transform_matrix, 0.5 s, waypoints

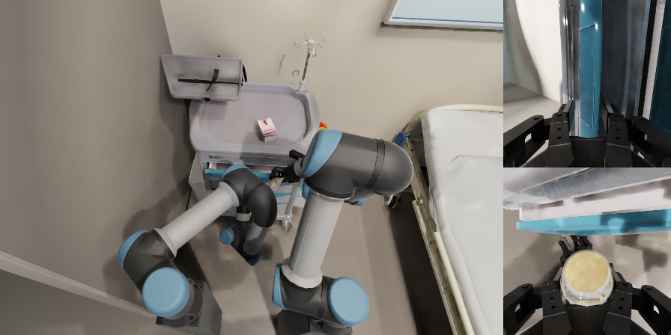R 532 -84 -19, 18 55 -81, 3 -83 -56, 48. L 583 65 -151, 76 0 65, 65 -1 -76, 34. Camera -119 31 1008, 57 0 -82, 4 -100 3
right matrix: 0.984 0.027 0.176 0.532 -0.076 -0.829 0.554 -0.084 0.161 -0.558 -0.814 -0.019; gripper: 0.048
left matrix: -0.006 0.647 0.762 0.583 -1.000 -0.007 -0.002 0.065 0.004 -0.762 0.647 -0.151; gripper: 0.034

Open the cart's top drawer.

right matrix: 0.966 -0.220 0.134 0.530 -0.256 -0.784 0.565 -0.080 -0.019 -0.580 -0.814 -0.017; gripper: 0.008
left matrix: -0.009 0.650 0.760 0.548 -1.000 -0.007 -0.005 0.065 0.002 -0.760 0.650 -0.152
